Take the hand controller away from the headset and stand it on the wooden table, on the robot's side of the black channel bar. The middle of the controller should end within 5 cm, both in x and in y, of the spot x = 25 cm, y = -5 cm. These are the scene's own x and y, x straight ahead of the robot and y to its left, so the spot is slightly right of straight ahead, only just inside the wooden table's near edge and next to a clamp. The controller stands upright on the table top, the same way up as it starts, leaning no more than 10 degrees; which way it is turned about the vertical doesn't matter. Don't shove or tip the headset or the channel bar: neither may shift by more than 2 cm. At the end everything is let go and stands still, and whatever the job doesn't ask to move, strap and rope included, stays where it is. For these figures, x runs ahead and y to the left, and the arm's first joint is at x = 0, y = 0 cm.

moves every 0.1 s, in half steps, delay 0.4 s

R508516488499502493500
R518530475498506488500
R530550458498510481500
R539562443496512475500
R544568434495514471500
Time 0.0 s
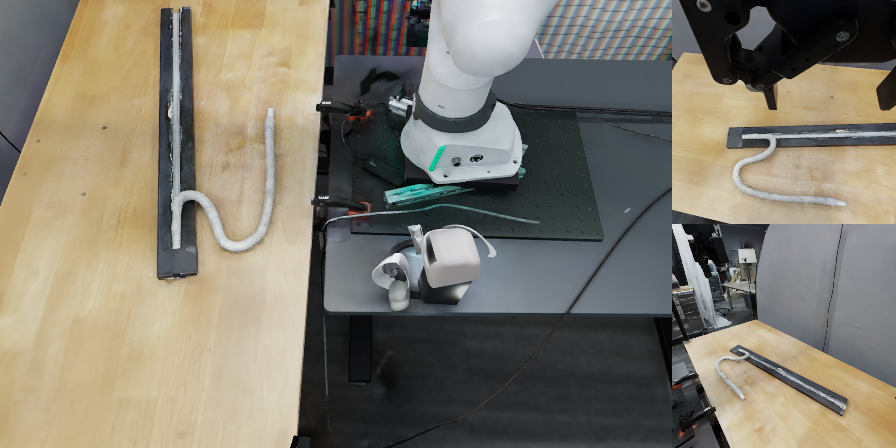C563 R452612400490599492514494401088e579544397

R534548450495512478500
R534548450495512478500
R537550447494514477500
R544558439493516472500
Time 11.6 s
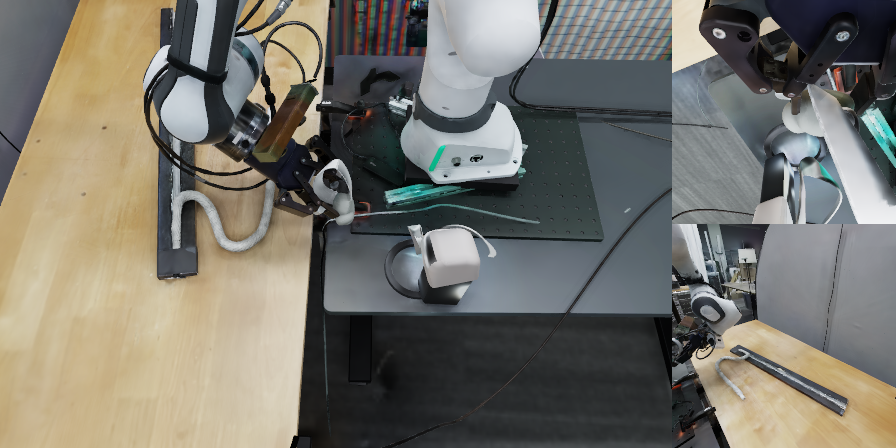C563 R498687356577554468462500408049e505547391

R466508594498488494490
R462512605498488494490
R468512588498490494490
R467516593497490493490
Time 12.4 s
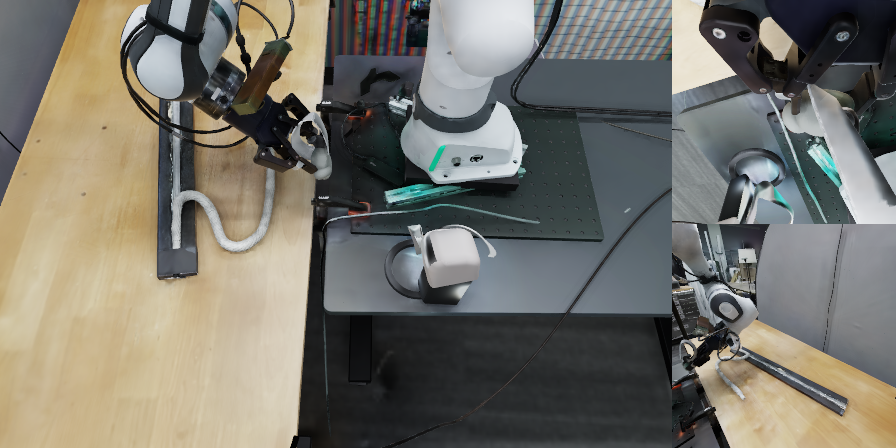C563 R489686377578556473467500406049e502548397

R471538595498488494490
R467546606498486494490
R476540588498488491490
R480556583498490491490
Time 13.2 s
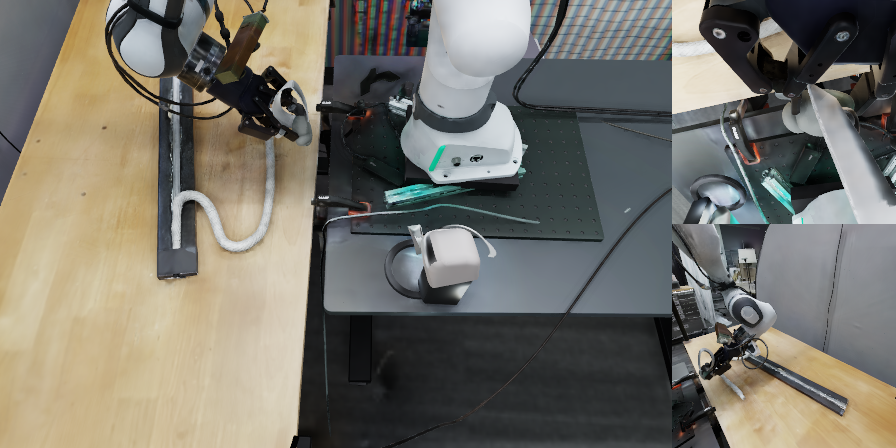C563 R480692397580556478473500404049e493555401

R495570551499492496490
R497562544497492497490
R500556541497492497490
R500550538499492498490
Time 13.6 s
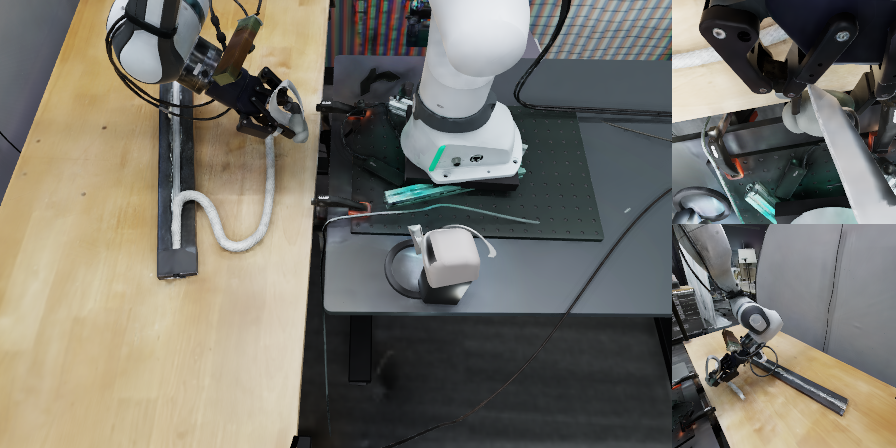C563 R478699402581555480476500403049e487560403

R502546537500494497490
R502544537500494497490
R503544536500494497490
R503542536499494498490
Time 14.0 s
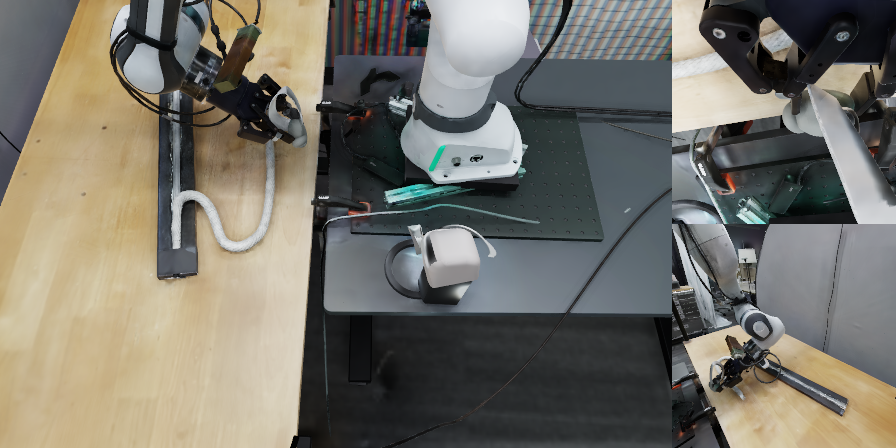C563 R477704403582554481477500403049e483565403

R506538536499494498490
R505532535499494498490
R505526535497494497490
R505524535497494497490
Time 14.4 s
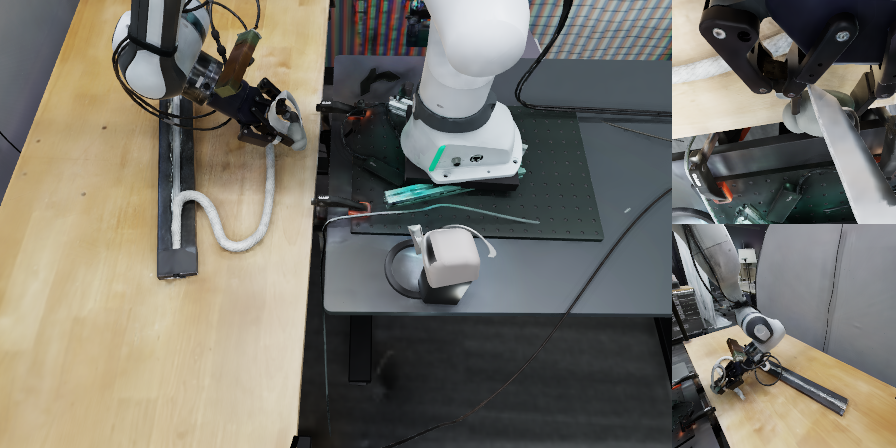C563 R477707404582554481477500403049e481567403

R505524535497494497490
R506524533499494496490
R507522528
R505516519
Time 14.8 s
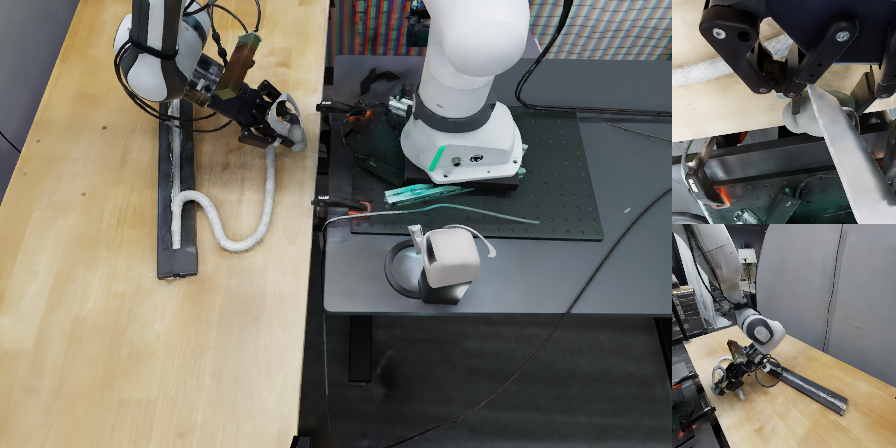C563 R477708404582555481477500403049e480568404

R502508509
hold
hold
hold
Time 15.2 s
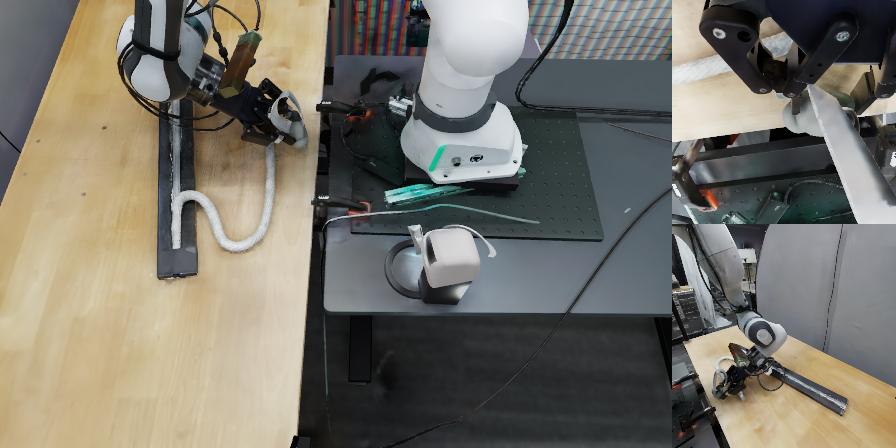C563 R478711408583553482479500402049e479570405

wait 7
R499500496501500502531
R500500497501500502531
R500500497501500502531
R500498497501500502523
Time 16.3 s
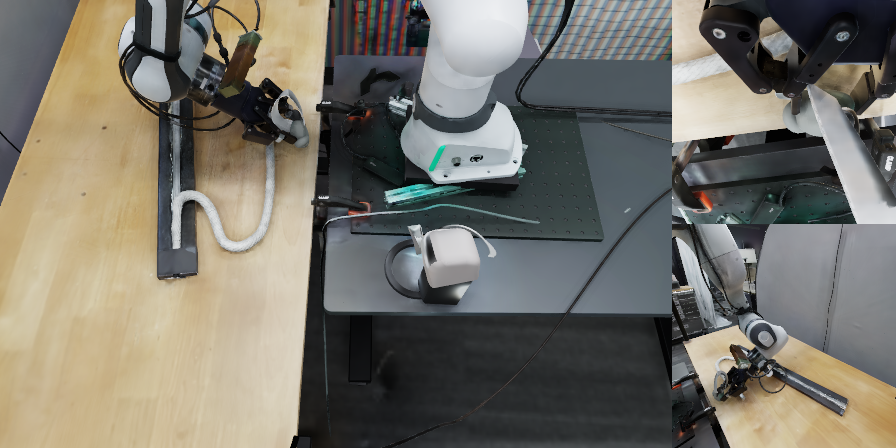C563 R477711408583553483480500402049e478571405

R502498499501502502514
R502498499500502500506
hold
hold
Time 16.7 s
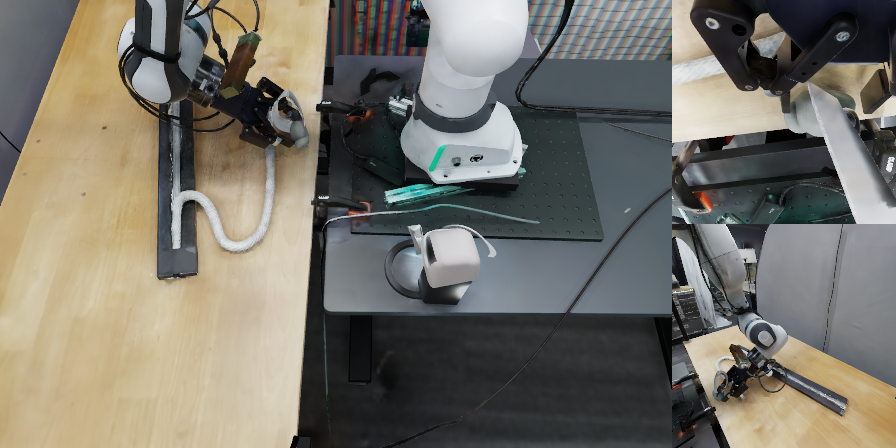C563 R477711408583553483480500402075e478571405

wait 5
R490490503
R477482506
R453462509
R434444514
R427426515
R426418516
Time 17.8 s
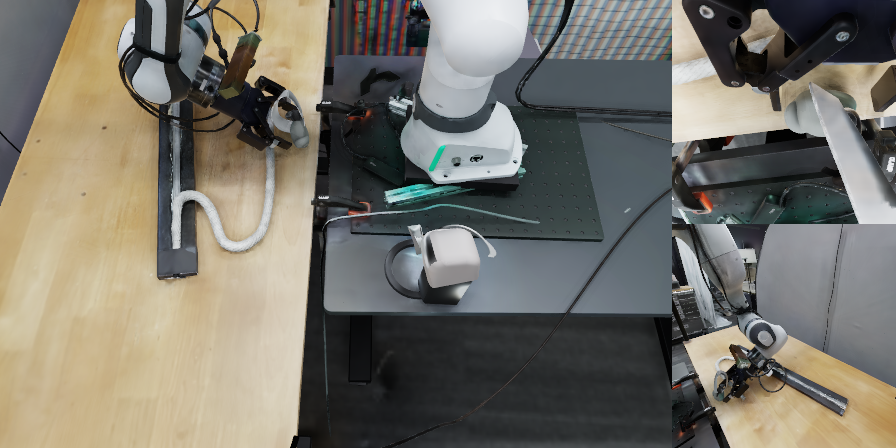C563 R477711408583553483480500402080e479570405

R442428514
R456440512
R473464509
R488482507
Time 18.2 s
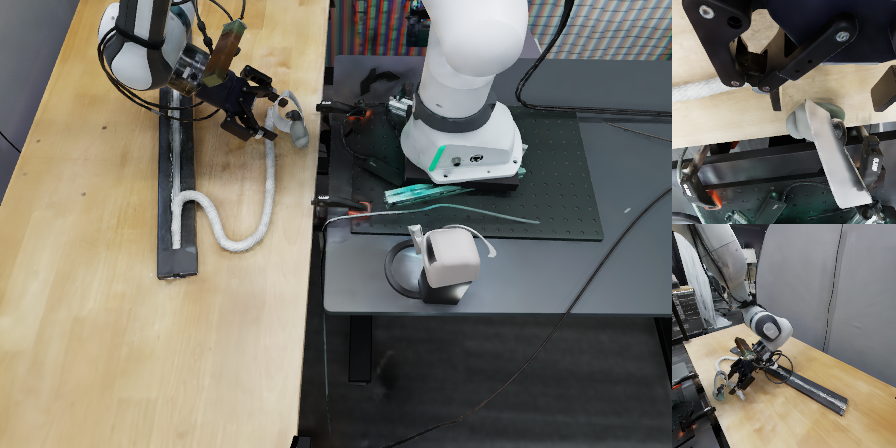C563 R468703410582554483479500402080e480568405

R495492507
R498496504
R498496504
R497496505
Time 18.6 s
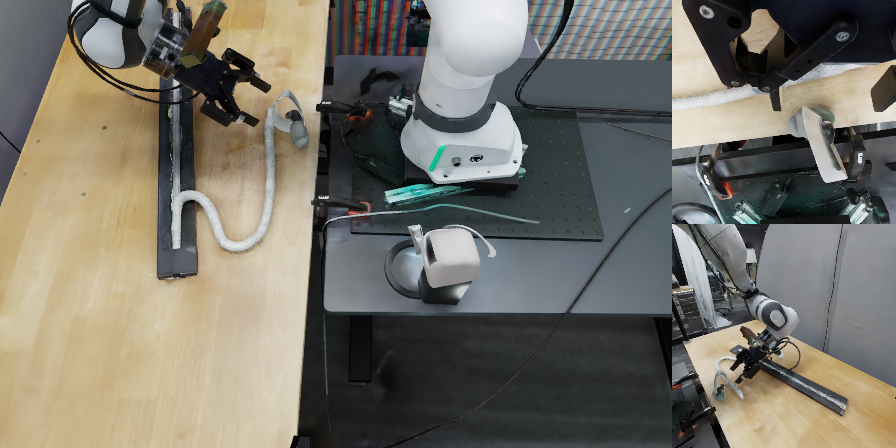C563 R463696410582555482479499402080e482566405

R497498505
R494502505
R497506505
R498508504
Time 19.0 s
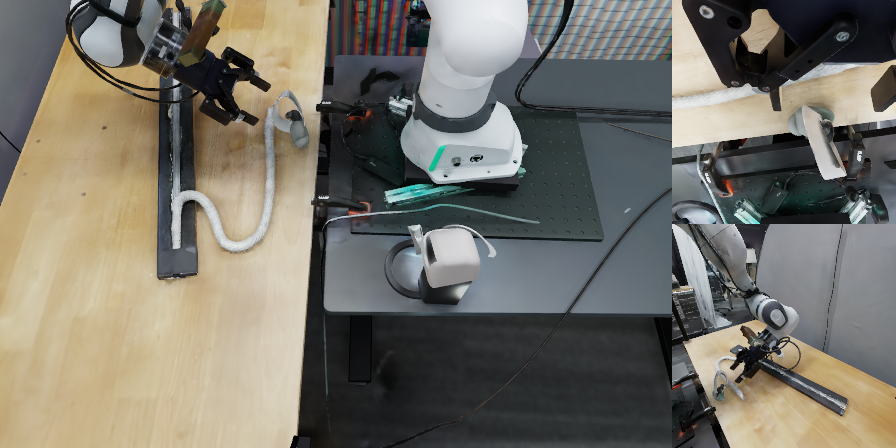C563 R463695410582554482479499402080e482566405

R500506503
hold
hold
hold
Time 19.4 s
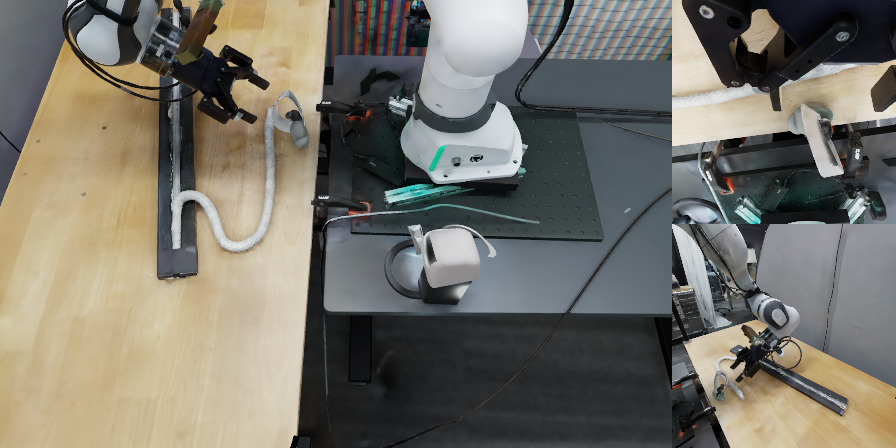C563 R463695411583553482479500402080e481567405

hold
hold
hold
hold
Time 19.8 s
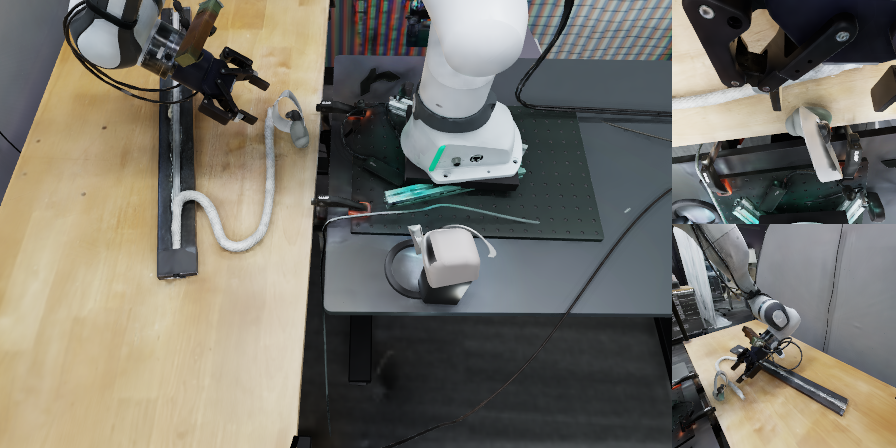C563 R462696411583553482479500402080e481568406

hold
hold
hold
hold
